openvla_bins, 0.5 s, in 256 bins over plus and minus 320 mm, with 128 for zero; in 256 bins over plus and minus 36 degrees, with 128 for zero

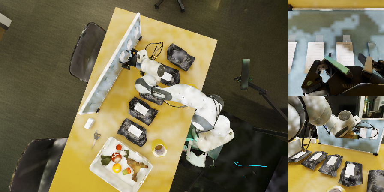R -146 -278 1226, -73 -38 57, -50 87 -6, 88. Camera 1432, 0 -7 -100

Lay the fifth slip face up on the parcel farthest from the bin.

128 128 128 128 127 129 139
